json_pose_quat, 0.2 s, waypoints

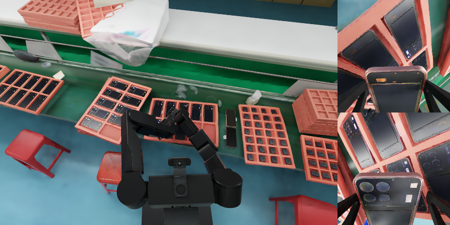R 565 2 127, 33 35 -88, -51 -72 -48, 97. L 493 62 123, 47 25 -85, 52 69 50, 77. Camera -149 40 1312, 54 0 -84, -3 -100 -2
{"right": {"position": [0.565, 0.002, 0.127], "rotation": [0.226, -0.920, 0.302, -0.104], "gripper": 0.097}, "left": {"position": [0.493, 0.062, 0.123], "rotation": [0.186, 0.334, 0.901, 0.207], "gripper": 0.077}}

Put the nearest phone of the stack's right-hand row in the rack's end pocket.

{"right": {"position": [0.568, 0.002, 0.131], "rotation": [0.229, -0.920, 0.302, -0.106], "gripper": 0.095}, "left": {"position": [0.492, 0.060, 0.123], "rotation": [0.185, 0.333, 0.901, 0.206], "gripper": 0.036}}
